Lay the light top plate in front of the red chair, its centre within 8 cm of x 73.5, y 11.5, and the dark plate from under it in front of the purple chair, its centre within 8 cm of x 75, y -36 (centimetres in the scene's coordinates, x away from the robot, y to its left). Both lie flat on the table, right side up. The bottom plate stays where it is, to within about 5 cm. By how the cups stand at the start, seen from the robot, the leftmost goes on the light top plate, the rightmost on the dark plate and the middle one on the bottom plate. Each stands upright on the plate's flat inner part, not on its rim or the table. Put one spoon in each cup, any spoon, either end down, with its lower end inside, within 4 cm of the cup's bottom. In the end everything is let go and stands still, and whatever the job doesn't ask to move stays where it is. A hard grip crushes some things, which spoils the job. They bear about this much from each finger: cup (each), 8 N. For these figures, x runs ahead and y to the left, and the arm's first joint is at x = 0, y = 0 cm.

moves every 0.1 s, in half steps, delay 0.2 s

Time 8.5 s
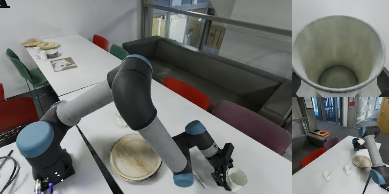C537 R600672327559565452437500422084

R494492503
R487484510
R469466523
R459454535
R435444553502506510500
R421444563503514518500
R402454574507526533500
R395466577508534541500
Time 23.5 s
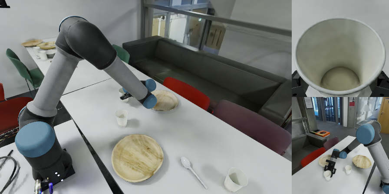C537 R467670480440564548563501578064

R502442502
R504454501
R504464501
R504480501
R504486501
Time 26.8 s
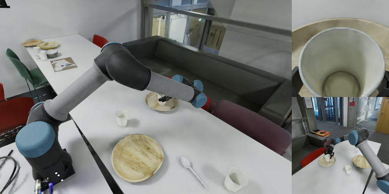C537 R535668473441565548563499578082

R495516497
R497514496
R495514497
R498508498
R498504498
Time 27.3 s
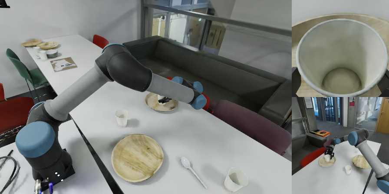C537 R535670472441564548563500578084

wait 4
R507494495
R513486490
R529470477
R538458470
R544442447495492497500
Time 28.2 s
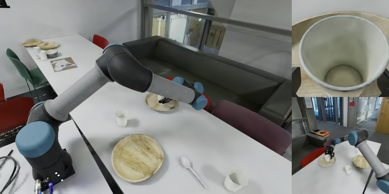C537 R536670471440564548563501578084

R540434431489486494500
R518436410476476488500
R499444401467470483500
R462460388456460478460
R439472382452456477460
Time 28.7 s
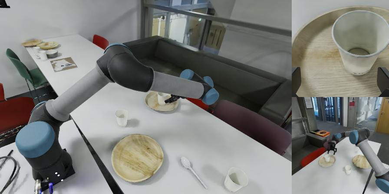C537 R543659456438571535555507583084

R415486382450452477460
R409492385450452475460
R404498389448450476466
R402500392448452476476
R401504396448452478490
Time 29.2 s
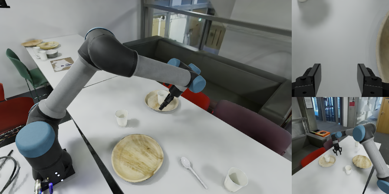C537 R527657430448584484527534590034

R401508400450454477500
R416508416456458480500
R428506428463466482500
R452502453476476488500
R465500467484484490500
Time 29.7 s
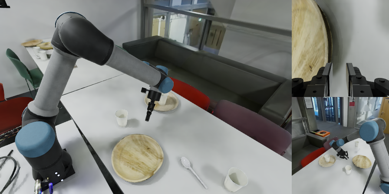C537 R506660407476575438505565576017

R486498488493492495500
R493496495
R500494502
R498496502
R500496502
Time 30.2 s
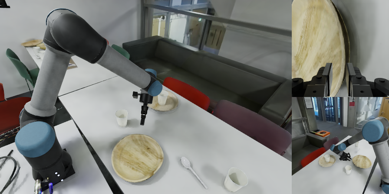C537 R500661401486569429501572569017

R500496502
R500496502
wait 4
R499506496
R500514490
R501530480500500498500
R502542471499500496500
R498550464
R496550460499500496500
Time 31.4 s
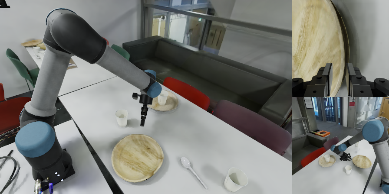C537 R501663399487569429502572570017

R494542464
R495534470
R497522480
R498516486
R497510492498500502483
